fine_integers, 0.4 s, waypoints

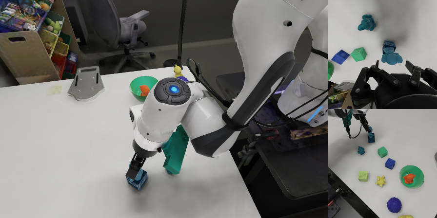R 631 89 147, 28 -13 -95, 51 86 4, 87. Camera 611 400 726, -14 -66 -74, -98 21 0
63133,8896,14715,7628,27276,-656,8684

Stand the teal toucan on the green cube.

56561,7667,16156,12879,26764,-8,5733
